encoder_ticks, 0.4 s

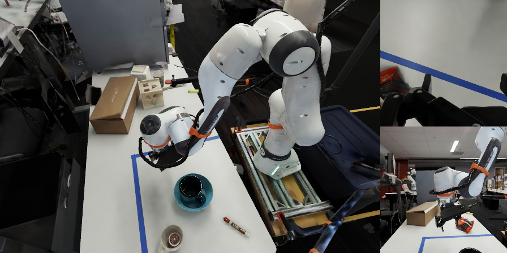R joints 0 13 -5 -133 -28 140 84, 490 -93 132, -10 -31 -95, 90 37 -21, 85. Camera 469 434 899, -11 -66 -74, -99 17 0
2050,2199,1991,532,1731,3636,2999,85

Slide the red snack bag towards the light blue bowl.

1970,2294,1903,609,1663,3671,2906,85
